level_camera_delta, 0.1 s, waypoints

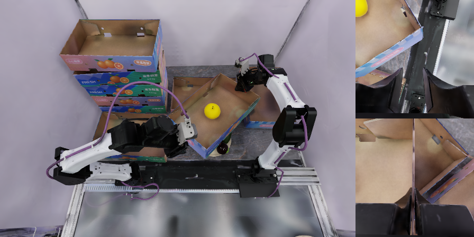R 281 760 607, -53 70 48, 71 6 70, 3. L -10 656 245, 74 65 17, 22 0 -97, 36. Camera 955, -4 87 49, 100 5 0

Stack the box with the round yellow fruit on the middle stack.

R530489509505531499497 L473547532498461502499
